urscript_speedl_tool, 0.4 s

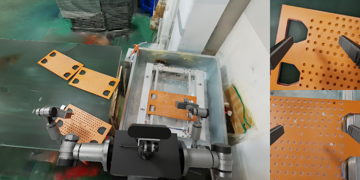R 422 1112 579, 8 77 63, 99 -1 -11, 92. L -518 1076 461, 10 92 39, 96 1 -28, 68. Camera 1177, 1 85 53, 100 -1 0

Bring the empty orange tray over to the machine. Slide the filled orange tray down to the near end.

speedl(in_tool([0.145, -0.100, 0.151, -0.04, -0.26, 0.08]), a=5) # right
rq_move(0) # right
speedl(in_tool([-0.135, -0.190, -0.039, -0.12, 0.14, 0.27]), a=5) # left
rq_move(111) # left
